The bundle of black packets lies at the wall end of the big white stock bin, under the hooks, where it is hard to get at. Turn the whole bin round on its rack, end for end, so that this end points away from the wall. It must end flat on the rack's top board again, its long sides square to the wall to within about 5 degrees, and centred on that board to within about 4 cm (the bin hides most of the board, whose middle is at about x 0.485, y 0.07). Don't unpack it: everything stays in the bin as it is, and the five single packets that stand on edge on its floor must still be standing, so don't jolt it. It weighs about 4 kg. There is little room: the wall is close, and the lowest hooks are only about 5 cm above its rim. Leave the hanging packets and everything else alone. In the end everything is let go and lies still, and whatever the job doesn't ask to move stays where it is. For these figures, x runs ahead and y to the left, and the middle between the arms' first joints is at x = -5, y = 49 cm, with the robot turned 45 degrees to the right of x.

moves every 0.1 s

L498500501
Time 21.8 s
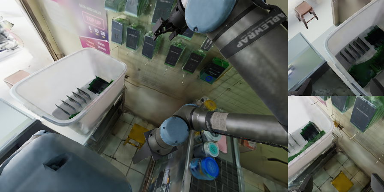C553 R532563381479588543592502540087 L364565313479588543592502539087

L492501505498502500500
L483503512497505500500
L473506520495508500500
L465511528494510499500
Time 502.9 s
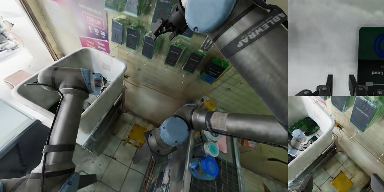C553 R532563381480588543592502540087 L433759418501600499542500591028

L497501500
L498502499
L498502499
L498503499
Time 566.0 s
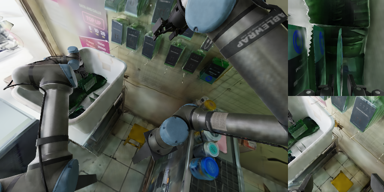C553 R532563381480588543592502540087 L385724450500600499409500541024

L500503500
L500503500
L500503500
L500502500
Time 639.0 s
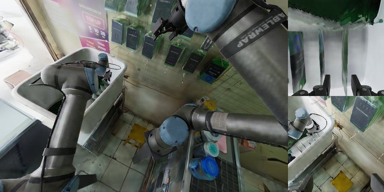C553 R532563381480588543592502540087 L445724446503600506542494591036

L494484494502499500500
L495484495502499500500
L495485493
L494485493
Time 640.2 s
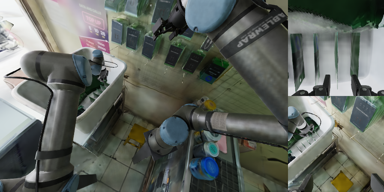C553 R532563381480588543592502540087 L439712437503600507541492591036

L493484492
L493485491
L493485492500500500500
L495488495
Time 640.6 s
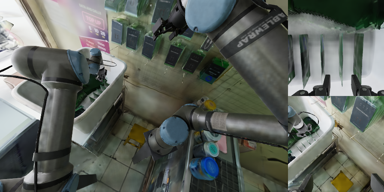C553 R532563381480588543592502540087 L437707434503600506541493591036

L495488494
L495487493
L493485491
L493485492
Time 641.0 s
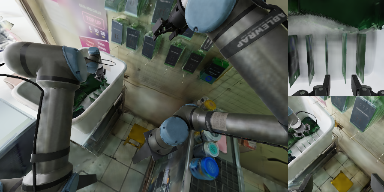C553 R532563381480588543592502540087 L435703431503600506541493591036

L493485492500500500500
L494485492
L494485492
L495488494
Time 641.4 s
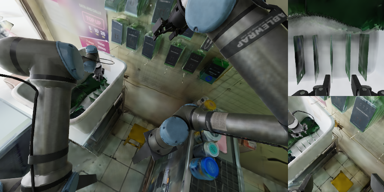C553 R532563381480588543592502540087 L433699428503600506541494591036

L494488495500500501540
L494487493499500501540
L493485491499500501540
L493485491500500500537
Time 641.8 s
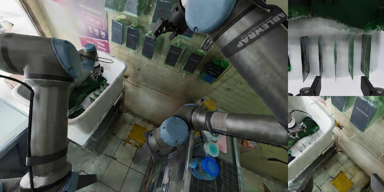C553 R532563381480588543592502540087 L431695425502600505542495591070

L493485492500500500524
L493485492500499500511
L494485492
L495489494
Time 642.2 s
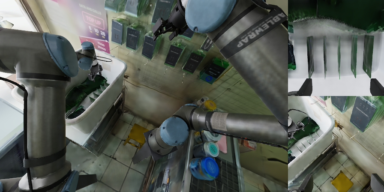C553 R532563381480588543592502540087 L429691422502600504541495591087

L495488494
L494487493
L493484491
L493485492
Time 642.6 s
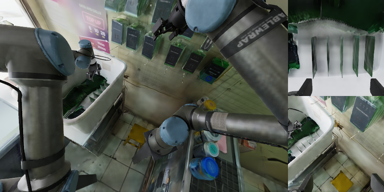C553 R532563381480588543592502540087 L427687419502600504541495591087

L494485492
L494485492
L494484492
L495488494
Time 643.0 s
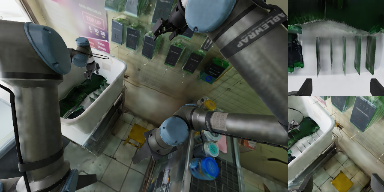C553 R532563381480588543592502540087 L425682416502600504541495591087

L495488494
L495487494499500501500
L494484493
L494484493
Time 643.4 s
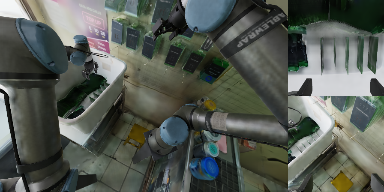C553 R532563381480588543592502540087 L424678414502600503541496591087

L494484493
L494484492
L494484492
L495488494
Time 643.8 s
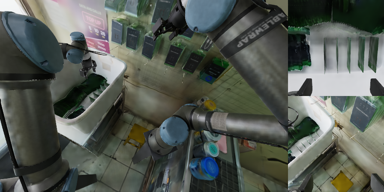C553 R532563381480588543592502540087 L422673411502600503541496591087

L495488494
L495487494
L494483493
L495484493
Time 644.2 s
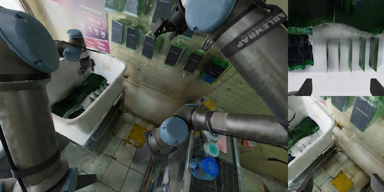C553 R532563381480588543592502540087 L420668409502600503541496591087

L495484493
L495484493499500500500
L494484493
L495487495
